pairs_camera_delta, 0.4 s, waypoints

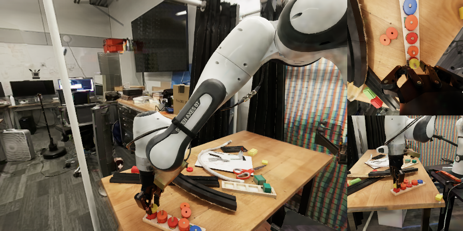R -73 325 599, 5 97 24, -54 23 -81, 35. Camera 512, -2 -97 -25

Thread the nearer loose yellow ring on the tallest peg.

position x=-5 y=+14 z=+5 rotation rx=+0.2 ry=-0.3 rz=+1.2 grip=-35
